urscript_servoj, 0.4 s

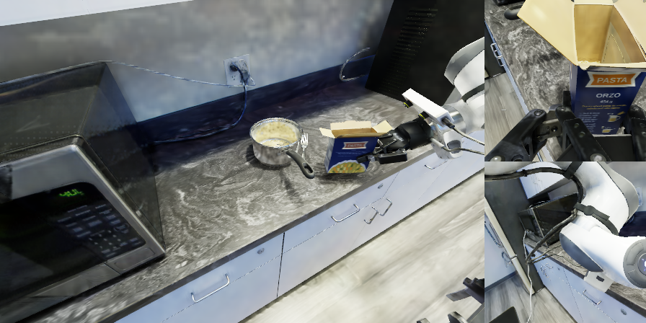R joints -21 19 0 -130 83 118 38, 572 -3 82, 45 78 -44, 85 -52 -6, 46. Camera 326 465 474, 68 -29 -67, -46 -88 -9
servoj([-0.3630, 0.3240, 0.0069, -2.2613, 1.4498, 2.0535, 0.6628])
rq_move(120)

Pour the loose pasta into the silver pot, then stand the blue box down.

servoj([-0.3788, 0.3835, 0.0106, -2.2513, 1.4747, 2.0325, 0.5401])
rq_move(237)
